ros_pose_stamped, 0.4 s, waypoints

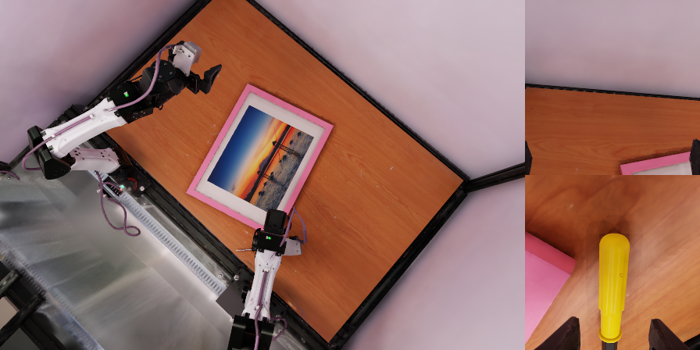R 136 -229 48, -3 -2 -100, -68 -73 3, 37. L 390 237 336, 94 2 -34, 5 -100 6, 87. Camera 110 -227 1357, 14 13 -98, 67 -74 0
right_pose: {position: {x: 0.1362, y: -0.2288, z: 0.0479}, orientation: {x: 0.931, y: -0.366, z: -0.009, w: 0.013}}
right_gripper: {position: 0.0374}
left_pose: {position: {x: 0.3900, y: 0.2366, z: 0.3361}, orientation: {x: 0.817, y: 0.036, z: 0.575, w: 0.012}}
left_gripper: {position: 0.0872}

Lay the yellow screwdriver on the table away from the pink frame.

right_pose: {position: {x: 0.1368, y: -0.2285, z: 0.0099}, orientation: {x: 0.928, y: -0.373, z: -0.006, w: 0.005}}
right_gripper: {position: 0.0379}
left_pose: {position: {x: 0.3900, y: 0.2366, z: 0.3362}, orientation: {x: 0.817, y: 0.036, z: 0.575, w: 0.012}}
